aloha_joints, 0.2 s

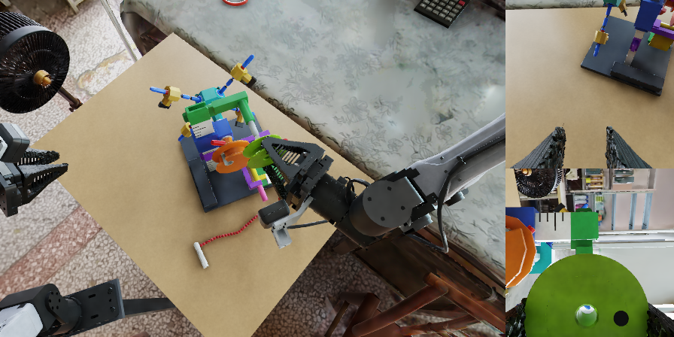R joints 99 76 32 45 66 -88, 105 -64 256, 84 53 1, 1 -4 100, 65. L joints -4 55 56 -58 44 47, 210 270 240, 34 -72 -61, -90 -43 0, 29. Camera -83 15 709, 36 -10 -93, -32 -95 -2
[-0.062, 0.956, 0.984, -1.018, 0.763, 0.812, 0.31, 1.728, 1.333, 0.558, 0.790, 1.156, -1.543, 0.69]

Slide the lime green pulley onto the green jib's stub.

[-0.062, 0.956, 0.984, -1.018, 0.763, 0.812, 0.31, 1.728, 1.336, 0.555, 0.775, 1.156, -1.554, 0.63]
